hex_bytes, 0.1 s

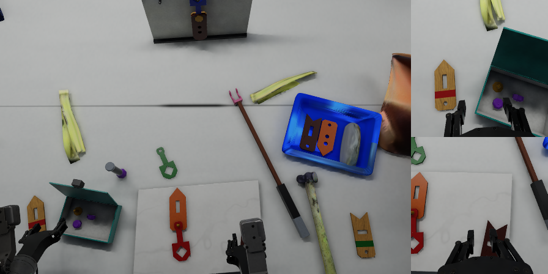R 71 736 -22, -9 81 58, 99 0 15, 24. L -421 764 6, -13 80 58, 97 -1 23, 59. Camera 864, -2 95 30, 100 2 0

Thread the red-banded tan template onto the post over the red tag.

800800800800800800A867EA6E589D8057FF7F82DC
